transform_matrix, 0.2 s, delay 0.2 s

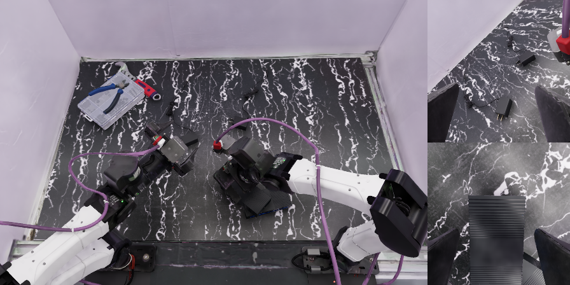R 204 -27 78, 37 45 -82, 75 -66 -2, 86. L 257 119 239, 76 -65 -2, -59 -69 -42, 86. Camera -171 13 959, 50 3 -87, 1 -100 -3
right matrix: 0.543 0.754 0.371 0.204 0.608 -0.657 0.445 -0.027 0.579 -0.016 -0.815 0.078; gripper: 0.086
left matrix: -0.260 -0.592 0.763 0.257 -0.331 -0.687 -0.646 0.119 0.907 -0.421 -0.017 0.239; gripper: 0.086

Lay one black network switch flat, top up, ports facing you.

right matrix: 0.564 0.741 0.365 0.202 0.599 -0.671 0.437 -0.026 0.569 -0.029 -0.822 0.057
left matrix: -0.262 -0.591 0.763 0.257 -0.330 -0.688 -0.646 0.118 0.907 -0.421 -0.014 0.240
